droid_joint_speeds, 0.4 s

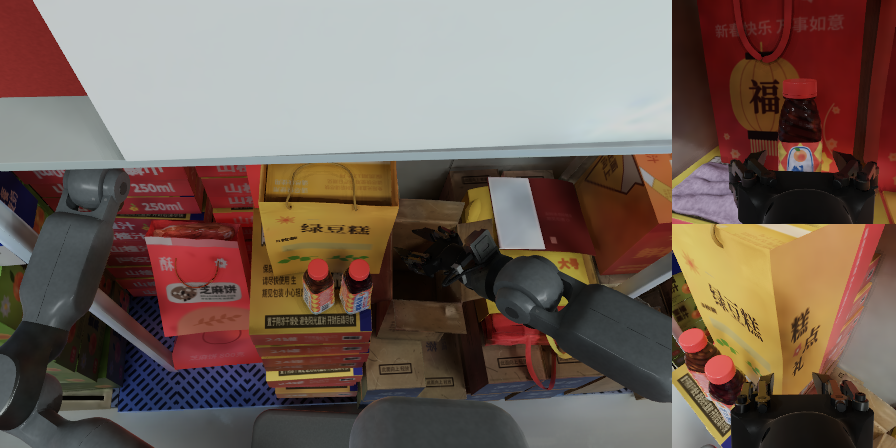R joints 80 31 -112 124 112 -26 8, 491 -80 66, 52 51 -68, 72 -69 3, 52. L joints -8 -27 30 -75 -81 20 -28, 765 548 146, 93 30 -21, 31 -95 -1, 88. Camera 33 57 1077, 43 0 -90, 4 -100 2

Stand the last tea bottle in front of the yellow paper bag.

[0.00, 0.00, 0.00, 0.00, 0.00, 0.00, 0.00, 0.42, 0.00, 0.00, 0.00, -0.01, 0.00, 0.01, 0.00, 0.05]
